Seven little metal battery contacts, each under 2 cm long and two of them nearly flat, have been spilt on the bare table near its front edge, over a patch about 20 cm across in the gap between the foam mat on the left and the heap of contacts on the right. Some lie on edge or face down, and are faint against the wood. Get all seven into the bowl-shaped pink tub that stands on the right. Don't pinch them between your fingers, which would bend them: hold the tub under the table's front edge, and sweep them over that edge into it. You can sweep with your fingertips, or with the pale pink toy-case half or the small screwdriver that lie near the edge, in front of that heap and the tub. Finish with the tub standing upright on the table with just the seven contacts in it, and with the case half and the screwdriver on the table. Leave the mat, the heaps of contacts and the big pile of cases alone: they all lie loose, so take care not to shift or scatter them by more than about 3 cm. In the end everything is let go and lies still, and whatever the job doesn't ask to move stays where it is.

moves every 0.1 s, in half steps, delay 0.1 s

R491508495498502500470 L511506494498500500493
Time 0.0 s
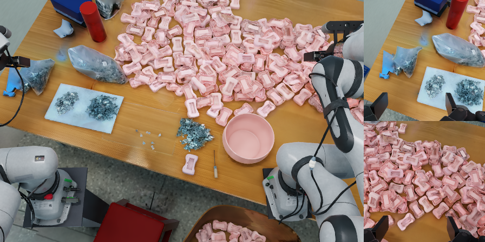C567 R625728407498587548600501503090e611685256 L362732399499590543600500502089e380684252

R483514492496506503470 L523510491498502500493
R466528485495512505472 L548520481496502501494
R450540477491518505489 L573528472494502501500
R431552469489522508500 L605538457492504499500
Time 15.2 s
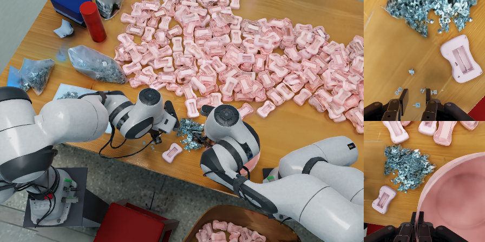C567 R531784345494599510598508479007e617682259 L478811363498600498534499406032e412665310

R469490480494486503493 L509498507
R448490459488476504493 L507498507
R429494439482470502493 L503500508
R407500408480456501493 L501502506
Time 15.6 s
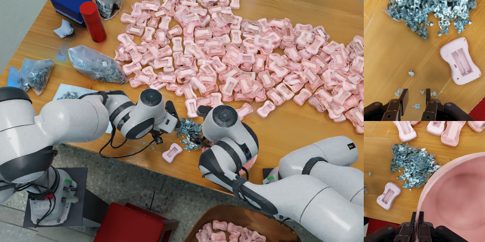C567 R526781343491599510599510489007e617681260 L480811363498600500535500406032e413665310

R387506382478446499493 L499502506
R374512364480436499493 L499504504
R367514355482430498493 L498502502
R367514359484426498493
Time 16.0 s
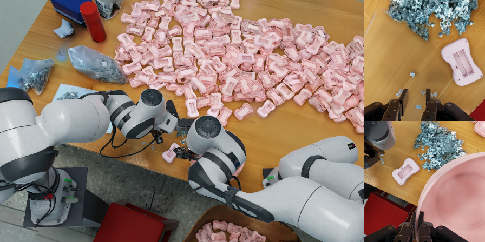C567 R511782326491600504598508519007e613677264 L479811364497600500535501406032e413665310

R371512366486424498493
R372510374486424498493
R372506376486424498493
R372504378484424498493
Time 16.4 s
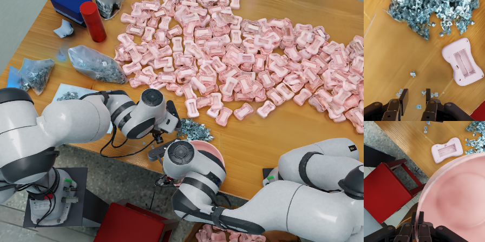C567 R495786307493600501584505555007e604672271 L479811364497600500535501406032e413665310

R374498378484424500493
R374496380484424500493 L505500495500494498540
R377492382486424502493 L511498490500490498540
R384504393488430502493 L522498481500482498540
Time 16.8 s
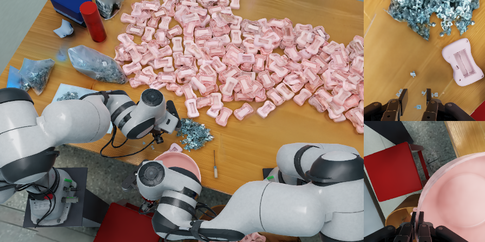C567 R480790290496600495556506582007e590673276 L480811364497600500536501407046e413665310

R394514404492434501493 L533498473500476498527
R401546425496442503493 L545500463502468498515
R403576439498450502493 L555502456502462498500
R411612456496462503493 L564504451502456498500
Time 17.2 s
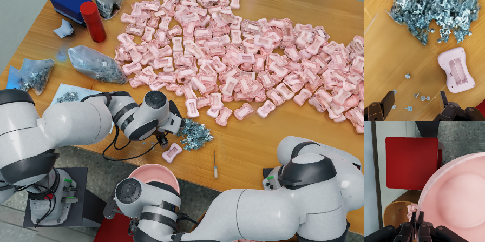C567 R470798278500600492527508596007e577680275 L484810360498600500549501413073e415666308

R417636469496472503493 L567506446502452498500
R423646484497480505493 L564506453502454498500
R424646490497486508493 L561508457502458498500
R425624494495488511493 L550514467502464498500
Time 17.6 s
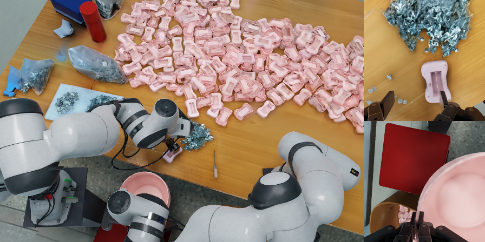C567 R466825277505600493516506599007e565696269 L493810353497600501567502426073e418668303

R425602494493492511493 L543520472502470498500
R422564505492494513493 L531530480501478496500
R419532515490496514493 L522538485499486496500
R420496535490496514493 L515540492499492496500
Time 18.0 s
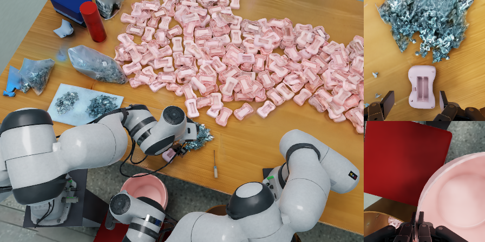C567 R463846283506600495512504599007e556710269 L497814349497600501575503434073e423672299

R420470549490498514493 L514538500499494496500e533530475
R423452553490500514493 L515530506501496494500e528526480
R426444553488500514493 L515522508501498492500
R434444535489500512493 L515518506501500492500
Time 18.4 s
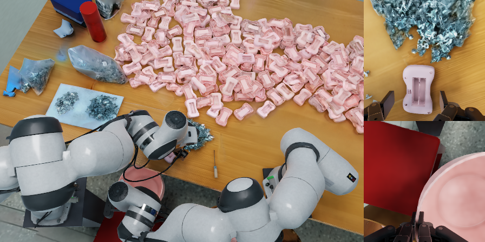C567 R459848295505600495511504599007e551713273 L497819348495600501577505436073e426675297

R440444520489500512493 L515514506499500492500
R447446495489500512493 L515508506499500492500
R449448481491498511493 L515504506499500492500
R452448472491498511493 L515502506499500492500
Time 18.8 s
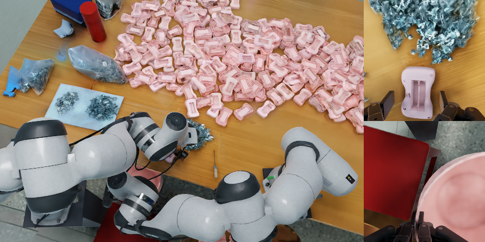C567 R458847301504600494511505599007e549713276 L497821349495600501577505436073e428676296

R451448470491498509493 L515500504499500490500
R454450472491500509493 L514500502499500490500
R454450474491500509493 L514500502499500492500
R461454479493500509493 L510500503499500494500
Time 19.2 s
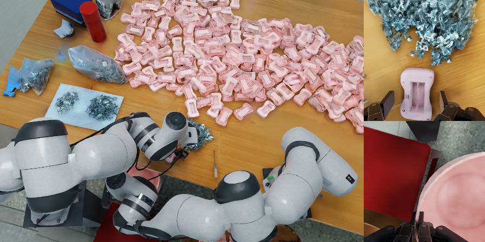C567 R455845299503600493511507599007e549713276 L498821349497600501577503436073e428677296

R476466485495500507493 L506500503
R493478491 L504500501
R503490495
R508500499
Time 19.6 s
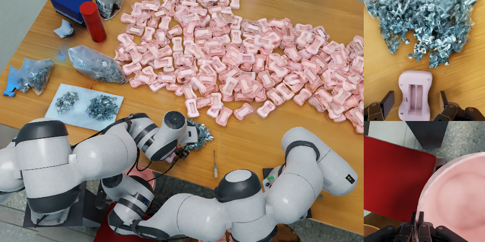C567 R451841297499600491510509599007e549712276 L499821349498600501577502436073e428677296

R510504503
R510504503
R508504503
R506502501
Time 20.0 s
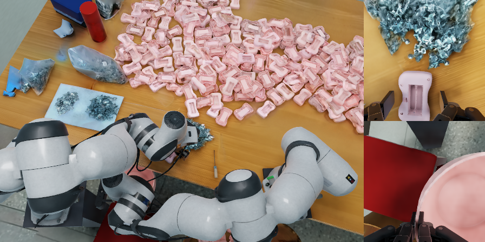C567 R452841297500600491510509599007e549712276 L499821349498600501577502436073e428677296

hold
hold
R496496501
R496496503
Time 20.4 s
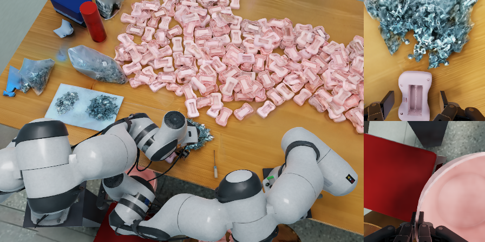C567 R452841297500600491510509599007e549711276 L499821349499600501577502436073e428677296

R496498503
hold
hold
hold
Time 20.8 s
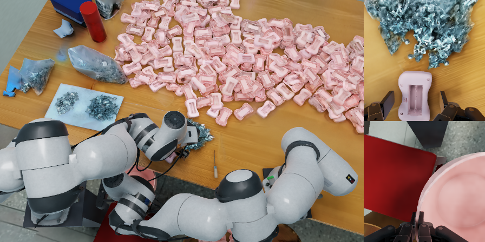C567 R452841298500600491510509599007e549711276 L499821349499600501577502436073e428677296

hold
hold
L498500500500500500460
L498500502500500500460
L498500502500500500460
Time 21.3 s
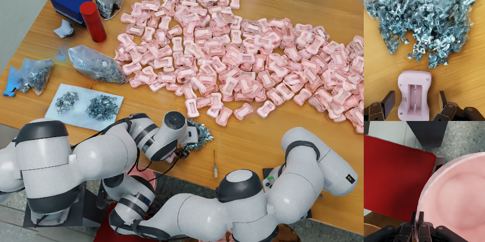C567 R452841298500600491510509599007e549711276 L499821349499600501577502436055e428677296

L498500502500500500477
L498500500500500500489
L498500500500500500489
L498500500500500500489
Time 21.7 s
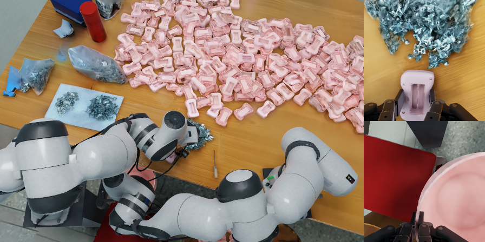C567 R452841298500600491510509599007e549711276 L499821349499600501577502436043e428677296

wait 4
L498486500
L498472500
L493452505500506500490
L483436508498512500490
L467438521498524502490
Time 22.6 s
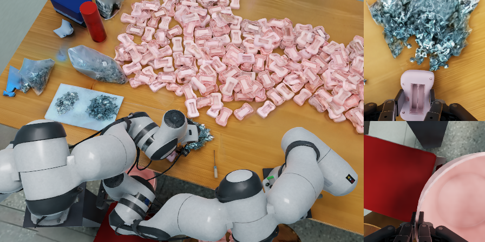C567 R452841298500600491510509599007e549711276 L500817351500600503576502435043e427676295

L452446531494532503490
L432464546492544503490
L421478557492554503490
L415486568492560503490
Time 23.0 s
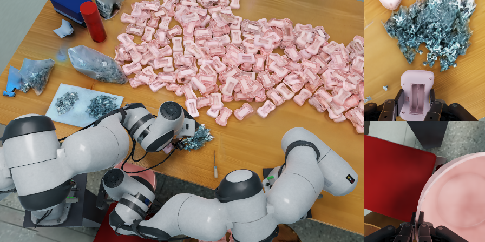C567 R452841297500600491510509599007e549711276 L494812359499600504562504422043e423672299

L418488576494564501490
L420488578496566499490
L424488575495566497490
L427488571495566497490e457470567
